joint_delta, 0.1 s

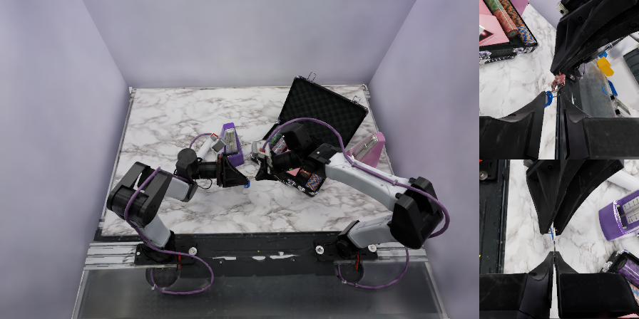R joints 39 79 55 -22 -40 -35, 208 -9 161, -1 84 -54, 100 1 0, 2. L joints -24 94 23 72 64 -45, 207 36 147, 3 -100 -1, -71 -2 70, 19. Camera -171 60 941, 50 -1 -87, -2 -100 0

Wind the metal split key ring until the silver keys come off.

R500500502500496499498 L503512513506508496516
